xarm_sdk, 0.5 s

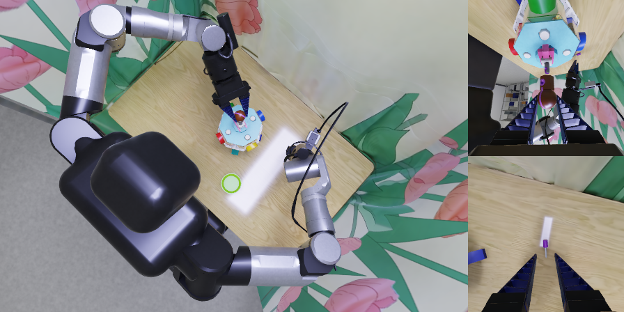R 456 -242 61, 38 10 -92, 28 -96 1, 39. L 361 3 265, -25 -66 -71, 93 -36 1, 38. Camera 157 -153 1235, 9 8 -99, 68 -73 0
right.set_servo_cartesian([455.6, -242.5, 60.7, 179.4, -23.3, 16.5])
right.set_gripper_position(321)
left.set_servo_cartesian([360.6, 2.9, 264.8, 179.2, 45.1, 68.1])
left.set_gripper_position(308)

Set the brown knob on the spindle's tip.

right.set_servo_cartesian([455.7, -242.4, 60.8, 179.4, -23.3, 16.6])
right.set_gripper_position(315)
left.set_servo_cartesian([359.1, -3.5, 259.5, 180.2, 45.0, 69.9])
left.set_gripper_position(0)
